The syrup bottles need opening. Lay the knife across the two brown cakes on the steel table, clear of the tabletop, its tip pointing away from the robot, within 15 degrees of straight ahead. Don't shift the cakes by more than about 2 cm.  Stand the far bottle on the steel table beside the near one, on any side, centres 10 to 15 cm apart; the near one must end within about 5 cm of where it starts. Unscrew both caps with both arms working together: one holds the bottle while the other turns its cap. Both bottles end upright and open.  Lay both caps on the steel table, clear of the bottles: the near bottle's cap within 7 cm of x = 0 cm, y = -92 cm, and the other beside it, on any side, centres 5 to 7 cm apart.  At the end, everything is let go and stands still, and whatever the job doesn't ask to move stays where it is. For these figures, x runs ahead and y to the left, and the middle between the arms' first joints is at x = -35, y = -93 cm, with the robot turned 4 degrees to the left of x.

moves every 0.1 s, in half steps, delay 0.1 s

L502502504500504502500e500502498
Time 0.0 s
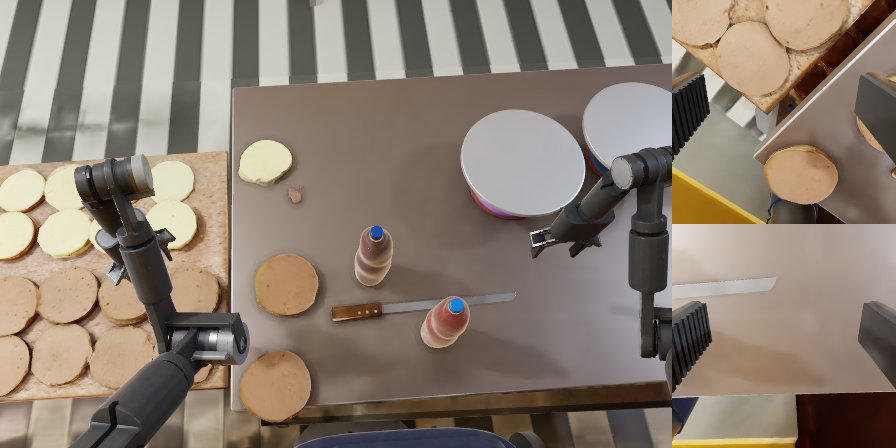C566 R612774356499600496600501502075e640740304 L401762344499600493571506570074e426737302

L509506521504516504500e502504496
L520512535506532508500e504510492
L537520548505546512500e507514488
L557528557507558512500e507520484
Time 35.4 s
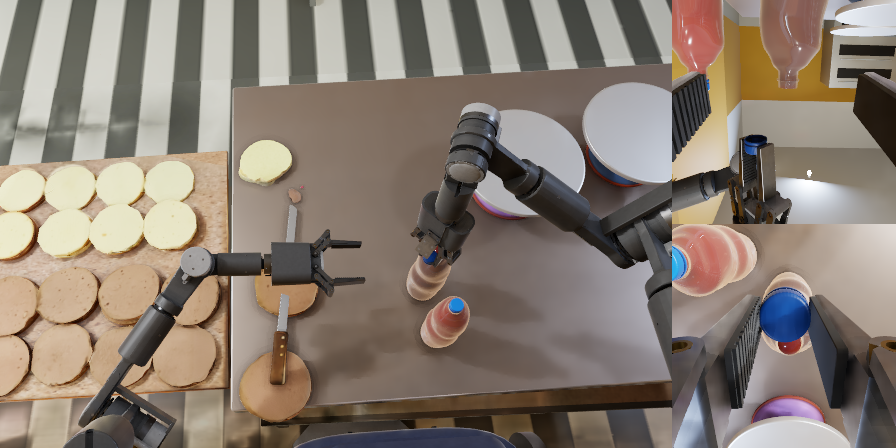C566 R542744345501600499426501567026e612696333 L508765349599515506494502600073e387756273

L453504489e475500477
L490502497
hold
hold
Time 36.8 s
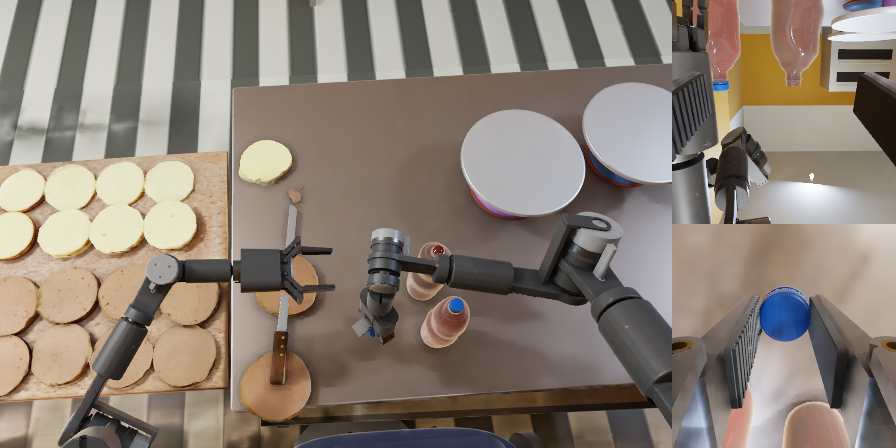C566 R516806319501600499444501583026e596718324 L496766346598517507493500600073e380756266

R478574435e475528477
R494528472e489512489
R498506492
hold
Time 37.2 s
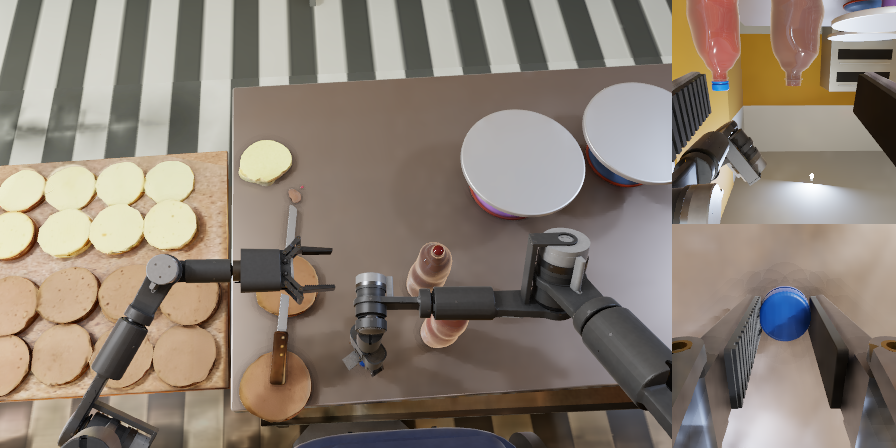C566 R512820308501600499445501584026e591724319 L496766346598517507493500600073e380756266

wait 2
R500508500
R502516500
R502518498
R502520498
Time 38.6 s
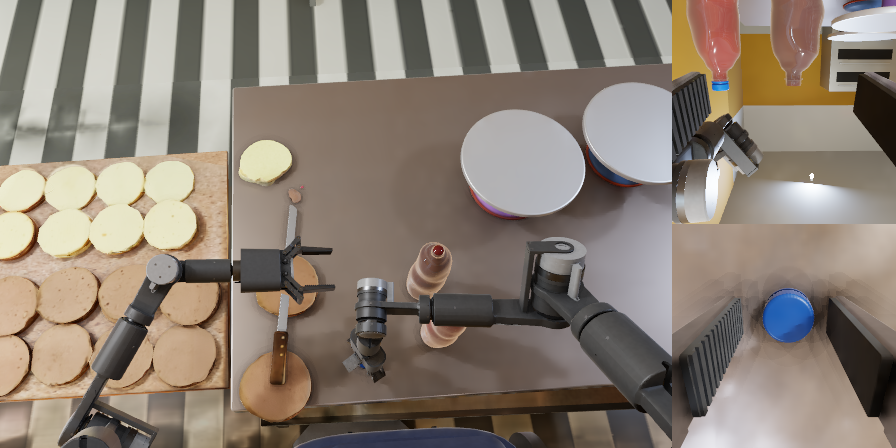C566 R512826308501600499445501584046e591728317 L496766346598517507493500600073e380756266

hold
R500486500
R500470500
R500454502502506500500
R502442504502514500500
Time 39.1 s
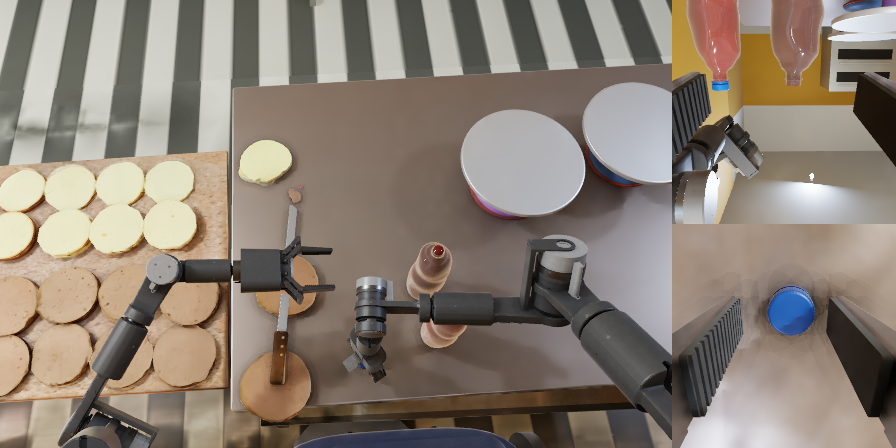C566 R512822307501600500446501584046e592726318 L496766346598517507493500600073e380756266

R514422509500520502500
R525406515500524502500
R535398522502526500500
R541396524502528500500e537468524
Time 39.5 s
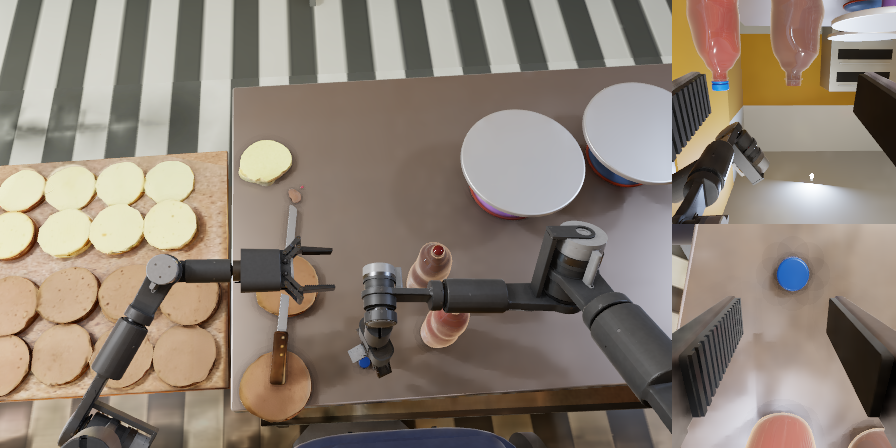C566 R518802309501600499464501593046e597719323 L496766346598517507493500600073e380756266

R543396524502528502500e539466522
R543398522500528502500
R547398527500526500500
R549400527502528500500
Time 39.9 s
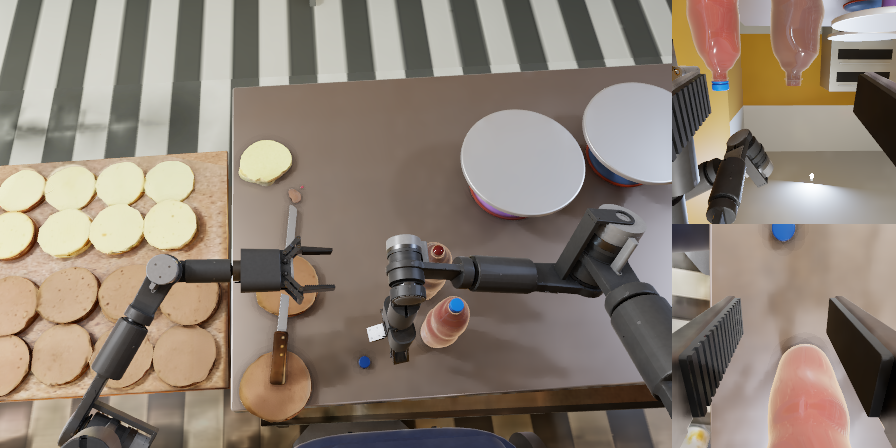C566 R526783312501600499482502598046e603712327 L496766346598517507493500600073e380756266

R552402529502528500500
R558404529502528502500
R562408533502530502500e559436519
R566412534502528500500e561432515
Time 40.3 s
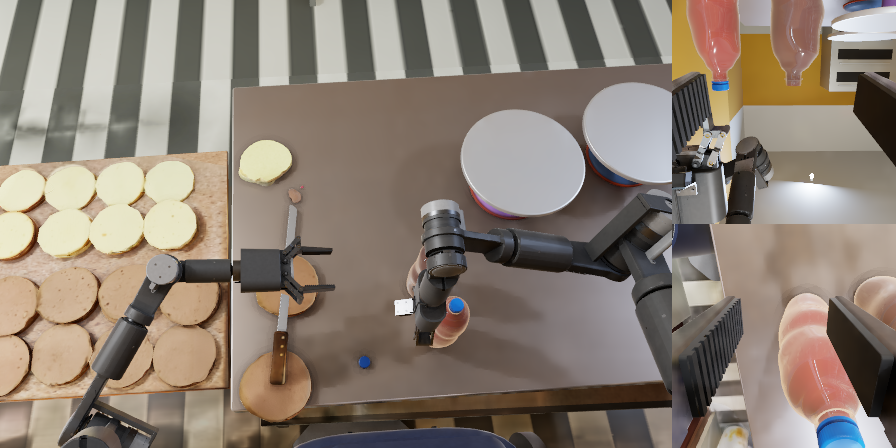C566 R538762317501600498504502600046e612702331 L496766346598517507493500600073e380756266

R568416536504528500500
R568422534502526500500
R556438529500522500500
R543454524502518500500
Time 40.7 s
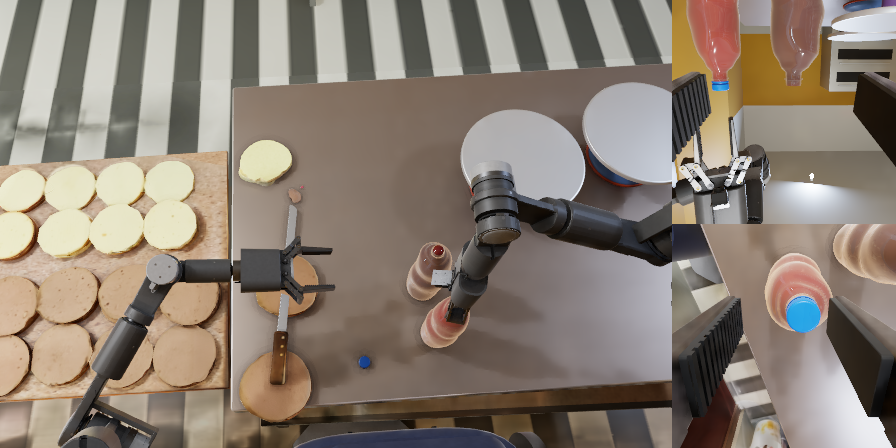C566 R553744324501600499525501597046e625691333 L496766346598517507493500600073e380756266

R523476513502508500500e528468500
R506494504e514480499
R504500502
hold
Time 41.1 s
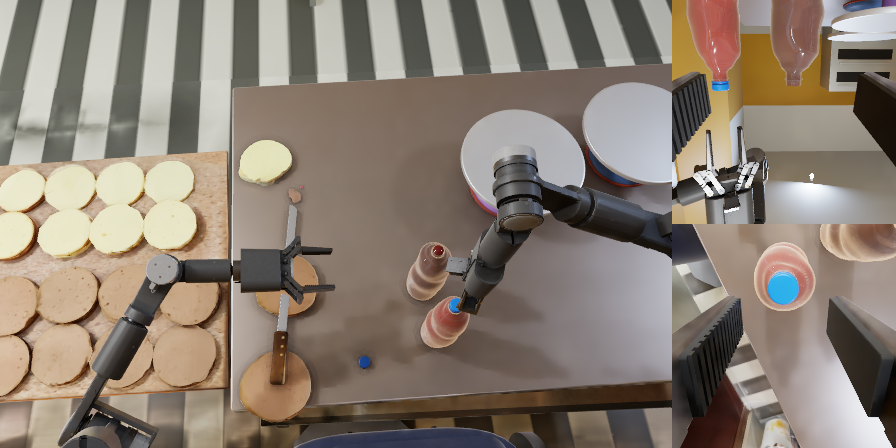C566 R556741325500600500529500596046e629686333 L496766346598517507493500600073e381756266

hold
L514506497498500502500e504502500
L549522487496498506500e514506503
L592534469496500508500e528512504
L625534449496502506500e542516506
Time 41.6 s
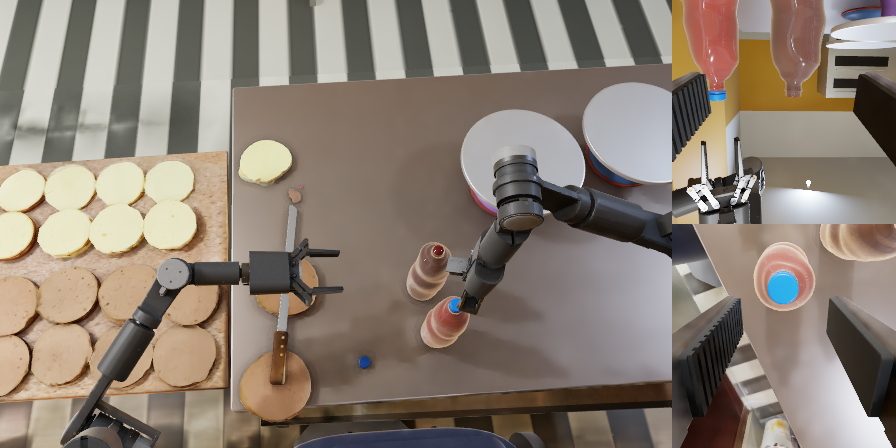C566 R556741325500600500529500596046e629686333 L506771344597521507492502600073e384757267

L644516434e548518505
L647494422502502498500e550518503
L633474419506504494500e548516501
L606466424507506490500e540512500
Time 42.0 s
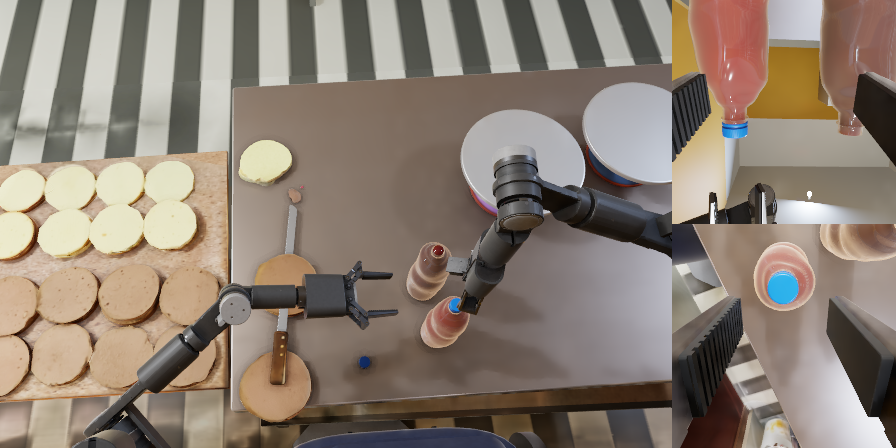C566 R556741325500600500529500596046e629686333 L532772333597522508491501600073e391760268

L565472450502504492500e524508499
L523490479e510502499
L504496496
L502498500
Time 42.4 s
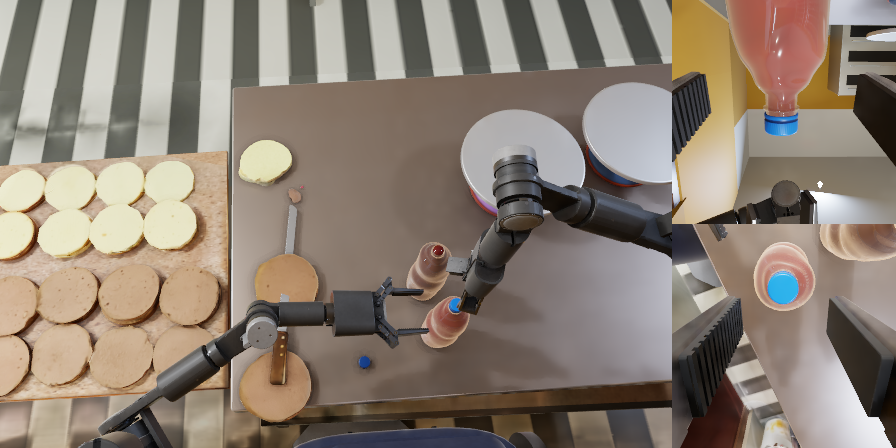C566 R556741325500600500529500596046e629686333 L543768324598518506494500600073e397762268

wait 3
L512500501
L524500501
L528498500e537512488
L526498499e539514484
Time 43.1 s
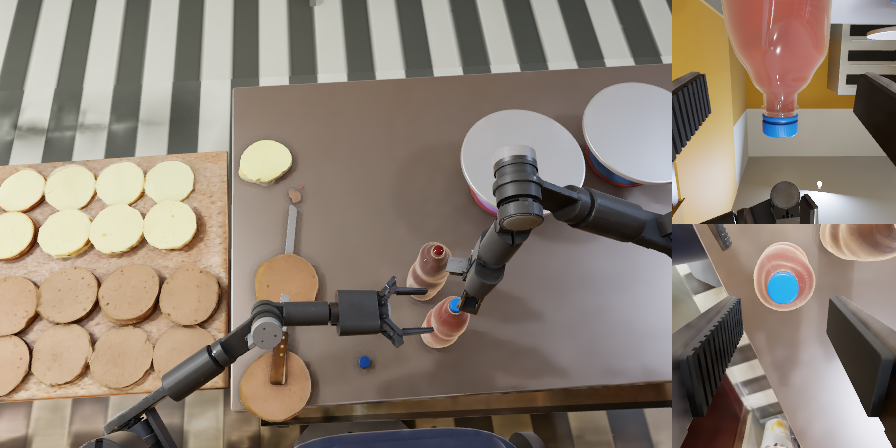C566 R556741325500600500529500596046e629686333 L547767324598518506494500600073e400762268

L528498502
L528502502
L526506499
L524504499e533508488
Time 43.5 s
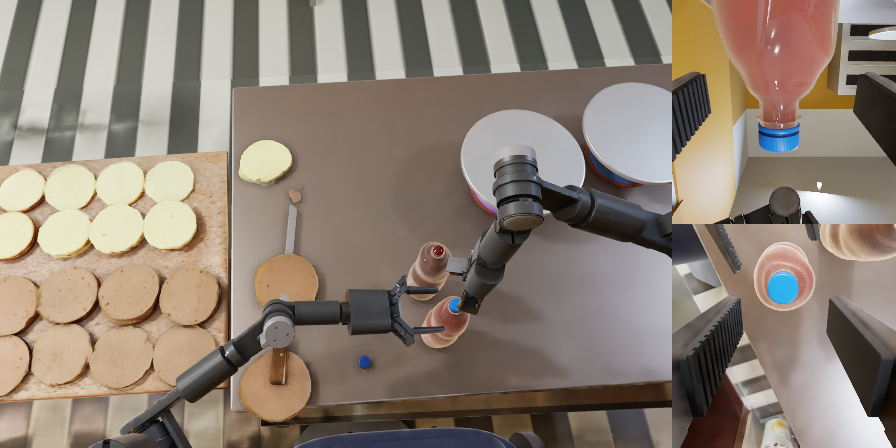C566 R556741325500600500529500596047e629686333 L552768325598517506493500600073e406764267

L522502501e533508484
L520500501
L516502501
L516504501
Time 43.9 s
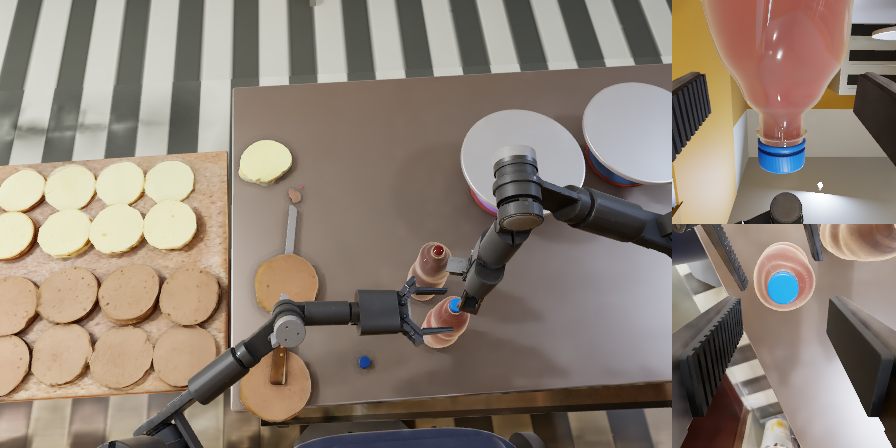C566 R556741325500600500529500596047e629686333 L556769325598517506494500600073e412765265

L512502501
L508504500
L506506500
L506508500e513504491
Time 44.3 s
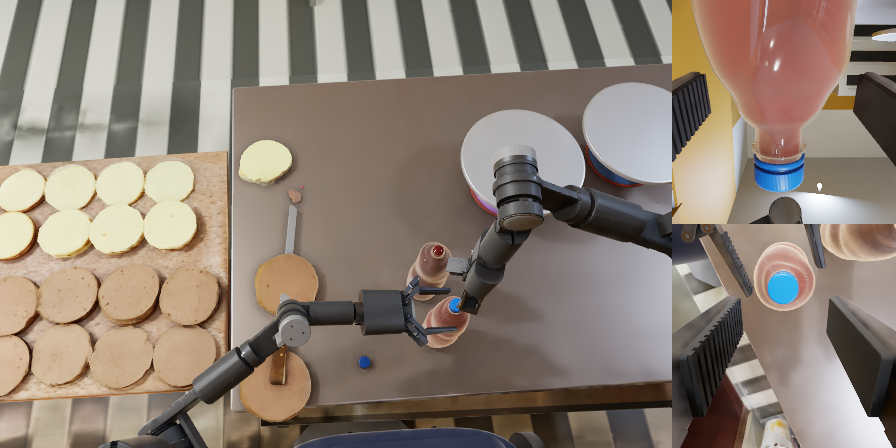C566 R556741325500600500529500596047e629686333 L558770325598517506493500600073e414765265

L506508498e513504491
L508506500
L506506500
L504504500
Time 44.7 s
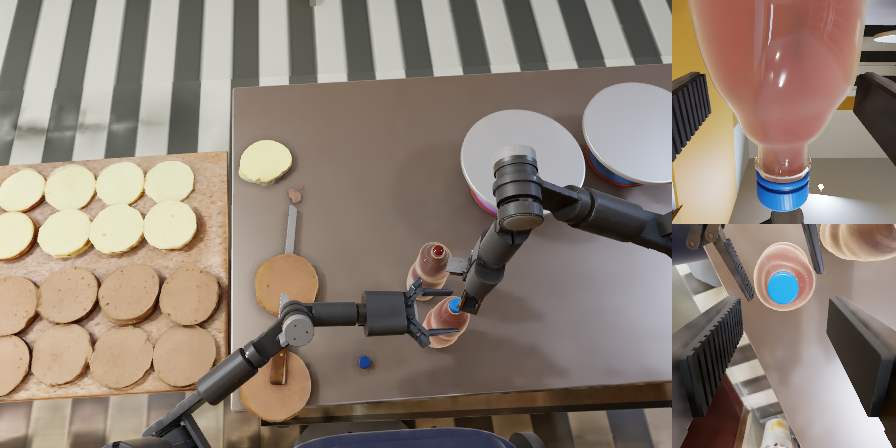C566 R556741325500600500529500596047e629686333 L560771325598517506494500600073e416765265

L504504500
L504504500
L504504500
L504504500
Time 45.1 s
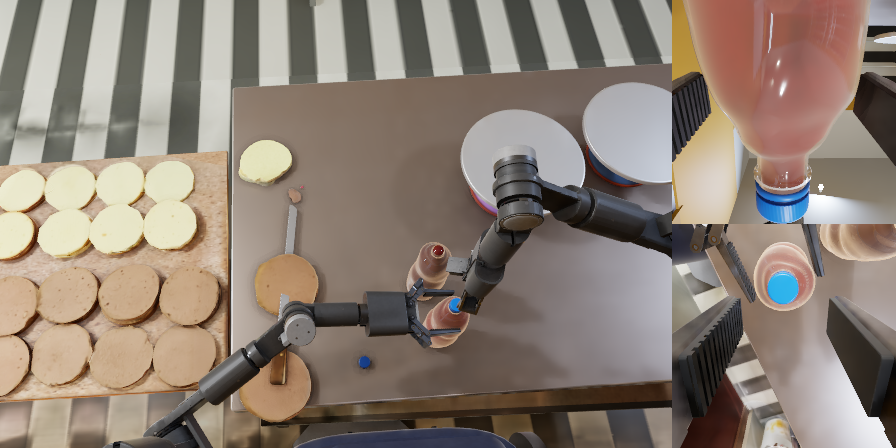C566 R556741325500600500529500596047e629686333 L560772325598517506494500600073e416765265

L504504500
L504502500
L502502500
L502504500
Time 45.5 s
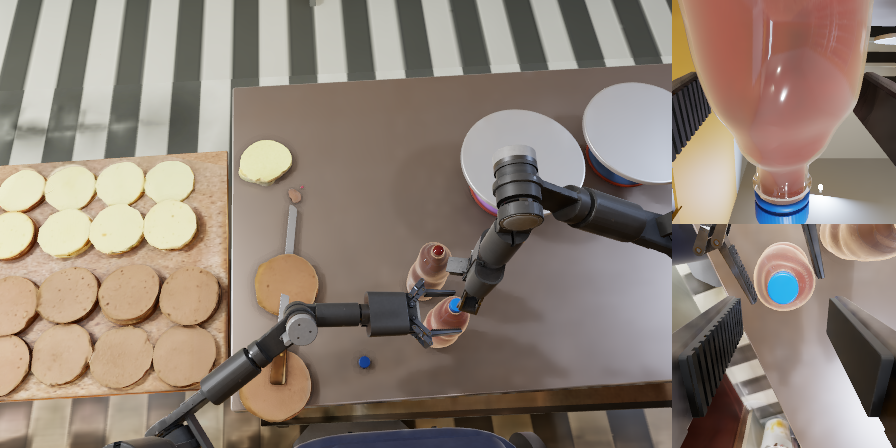C566 R556741325500600500529500596047e629686333 L561773325598517506494500600073e417765265

L502504500
L500500500500500500460
L498498500500500500460
L496500500500500500460
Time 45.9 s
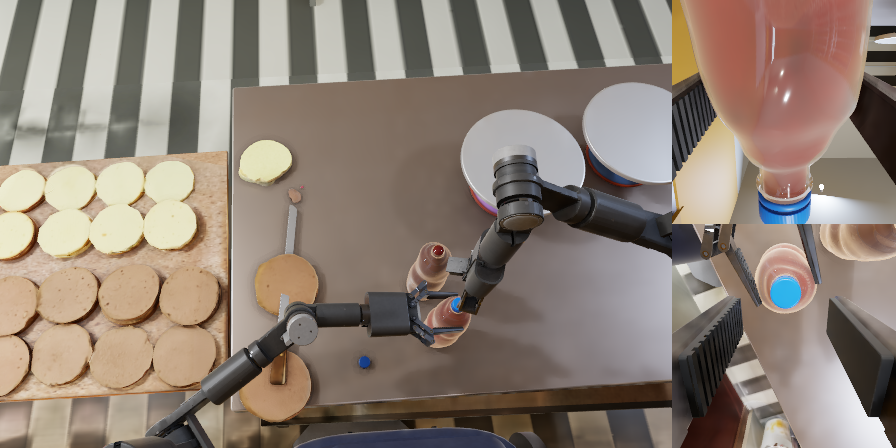C566 R556741325500600500529500596047e629686333 L561773325598517506494499600064e417765265

L496500500500498500460
L498500500500500500460
L500500498500500500460
hold
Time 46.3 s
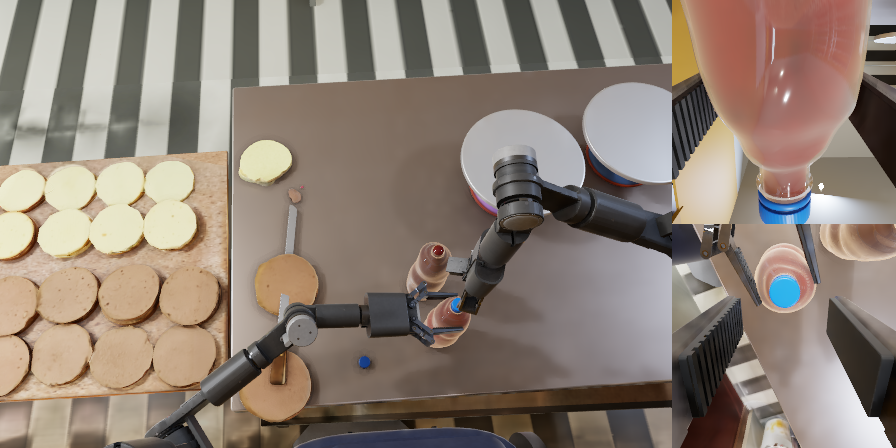C566 R556741325500600500529500596047e629686333 L561773325598517507493500600063e417765264

hold
hold
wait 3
R500512500
R500524500
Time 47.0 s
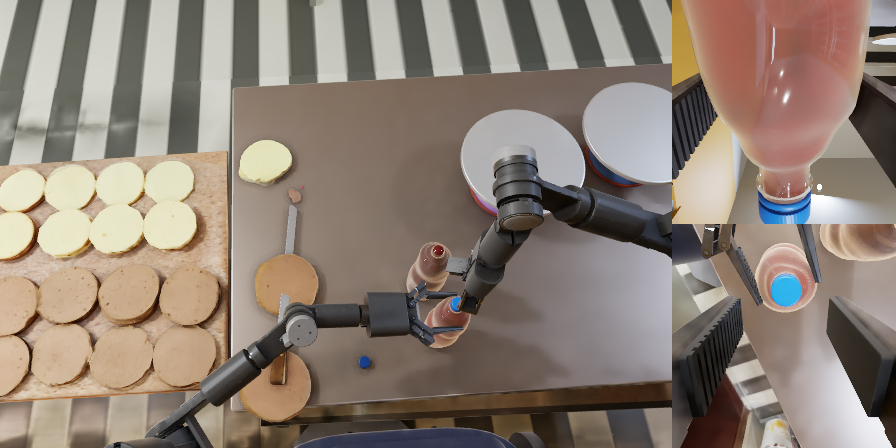C566 R556741325500600500529500596047e629687333 L561773325598517507493500600063e417765264

R502528498
R502524498
R502524500e514494497
R502526500e514492497
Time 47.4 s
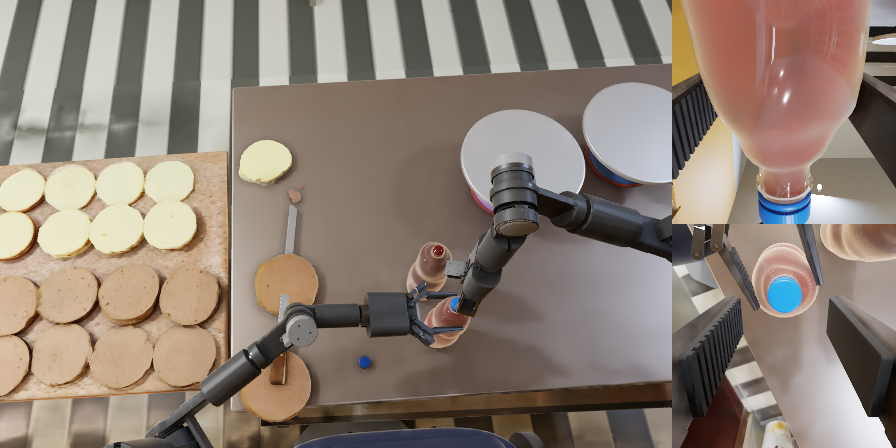C566 R556746325500600500529500596047e630689332 L561773325598517507493500600063e417765264

R506526502
R502528500
R500530498
R502526498e510498499
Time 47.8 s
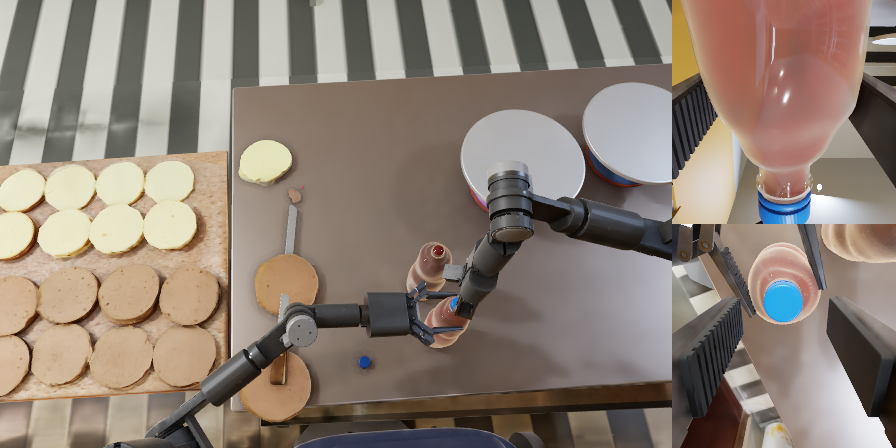C566 R556753326500600500529500596047e633690331 L561773325598517507493500600063e417765264

R502526498e512492499
R504526502
R502528500
R500524498
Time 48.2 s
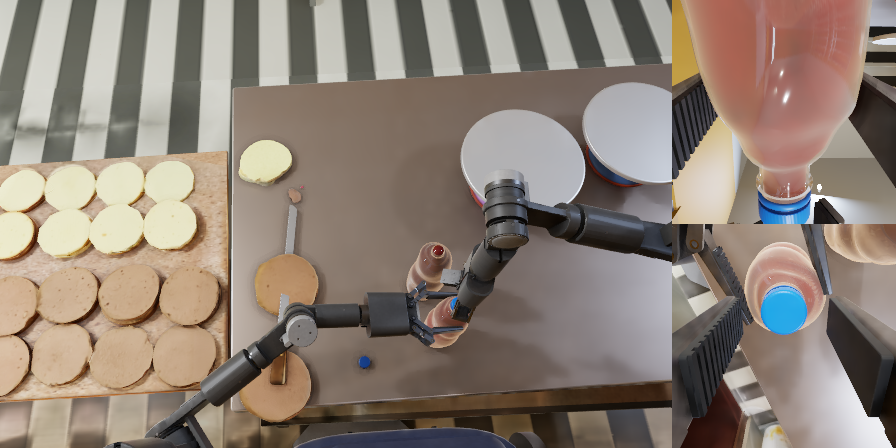C566 R556757326500600500529500596047e634690331 L561773325598517507493500600063e417765264

R500512498500500500460
R500504500500500500460e504490500
R502502500500500500466e504488500
R504500500500500500475
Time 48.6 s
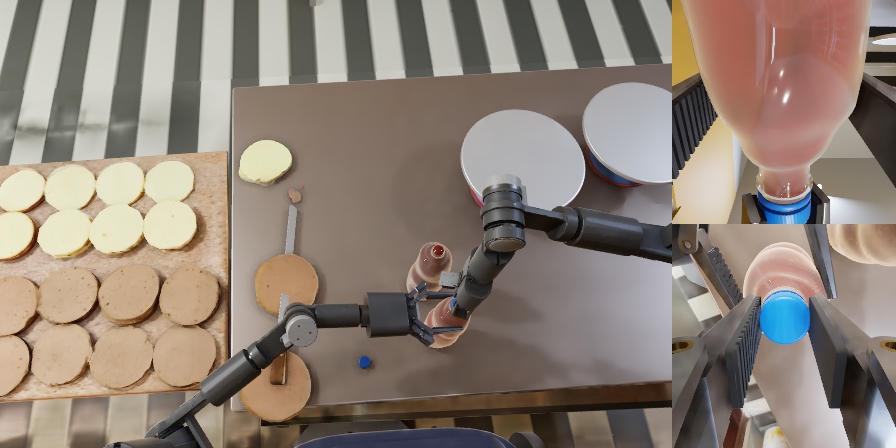C566 R556760325500600500529500596026e635691330 L561773325598517507493500600063e417765264

R500500500500500500475
R500500500500500500475
R500500500500452500490
R500500500500404500490
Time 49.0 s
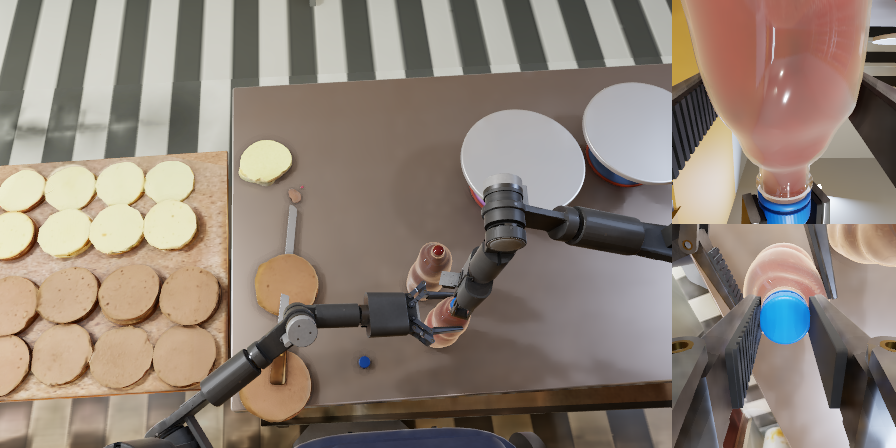C566 R556760325500600500521500598026e635690331 L561773325598517507493500600063e417765264

R502500502500398498490
R502500502500400498490
R500500500500398500490e506468502
R502500500500398500490e506466502
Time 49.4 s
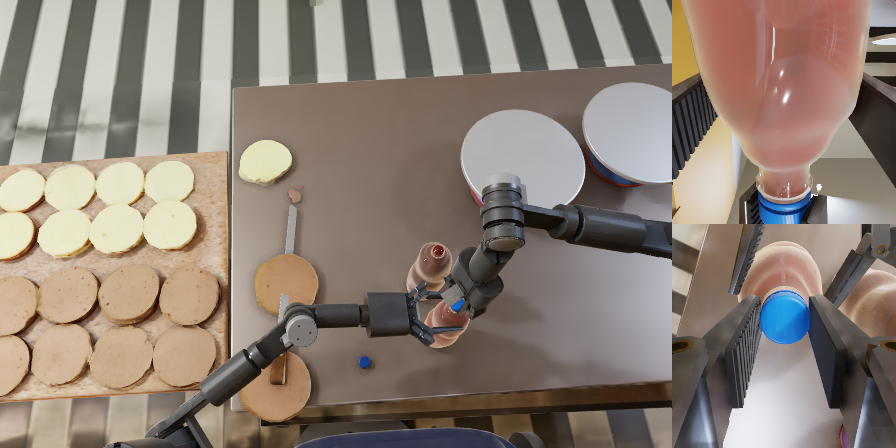C566 R556760325500600500443501582026e635687331 L561773325598517507493500600063e417765264

R504498504502398500490
R502498502500398500490
R502498500500430498490
R500498502500460500490
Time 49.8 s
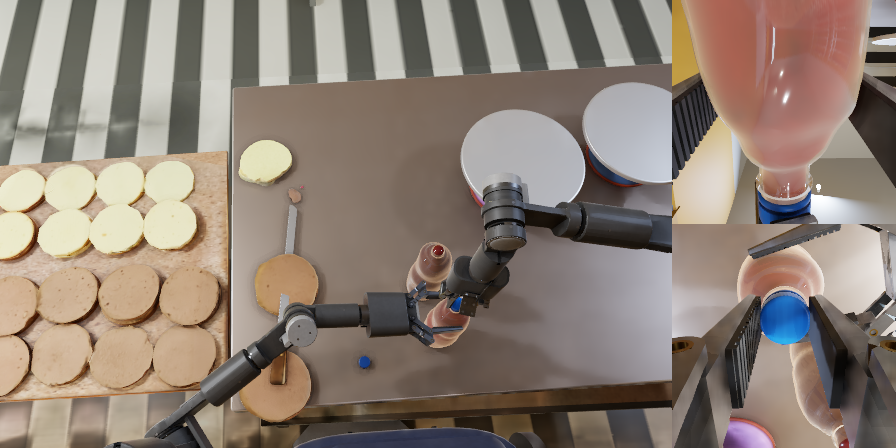C566 R556760325500600500402500519026e636682331 L561773325598517507493500600063e417765264

R500500502500462500490e504478500
R502500500500464500490e502474500
R504496502502464500490
R502498502502464500490
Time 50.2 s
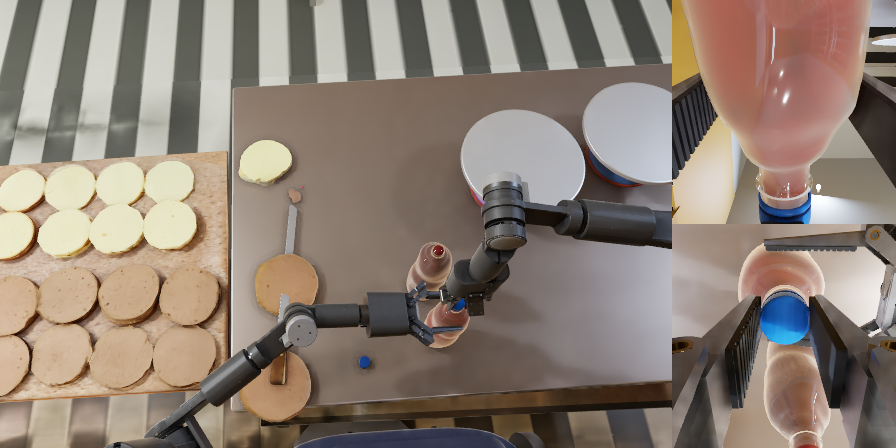C566 R556759325500600500401500489026e636679331 L561773325598517507493500600063e417765264

R500498500500464500490
R500498500500464500490
R500494502500464500490e498476500
R500488502500464500490e498468502
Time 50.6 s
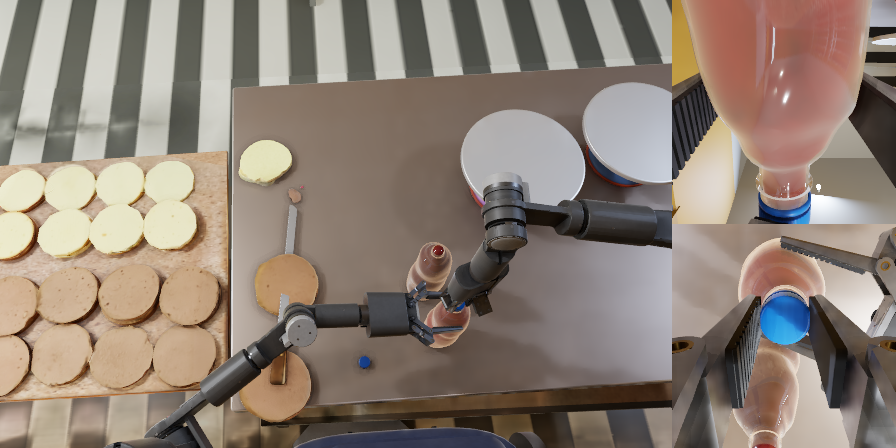C566 R556759325500600500408500461026e636678331 L561773325598517507493500600063e417765264

R498468504502480498490
R492454502
R464450500
R440448499
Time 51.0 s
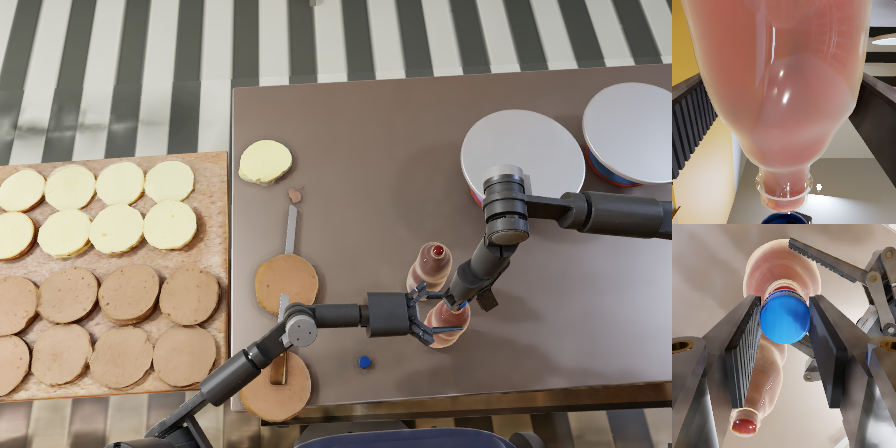C566 R555752325501600500414501449026e634671332 L561773325598517507493500600063e417765264

R442458497
R452468497
R474482499e476476503
R490494499e494484500
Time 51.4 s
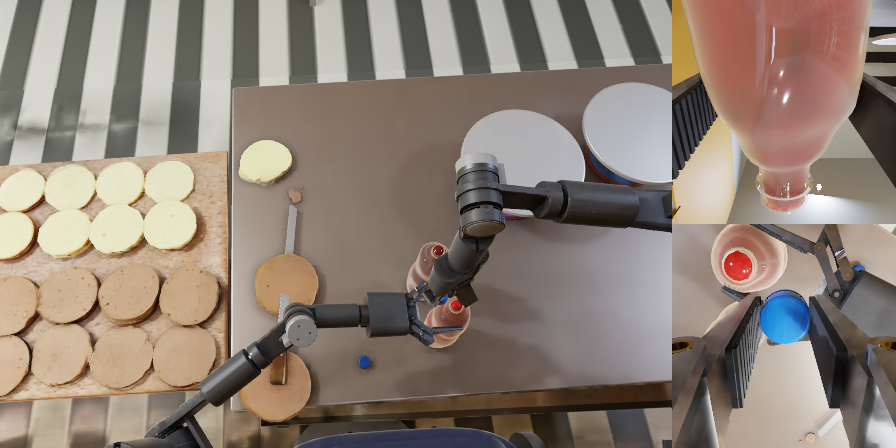C566 R544744325500600500414500449026e624667334 L561773325598517507493500600063e417765264

hold
hold
hold
L500500500500500500514
